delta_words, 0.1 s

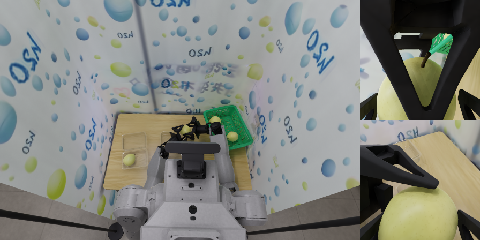R 36 1152 633, -89 43 18, 26 16 95, 79. L 24 1160 632, 66 9 74, 32 86 -39, 87. Camera 1343, 0 85 53, 100 1 0

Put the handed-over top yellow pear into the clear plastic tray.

R right 0 close 6 L right 1 away 1 close 5
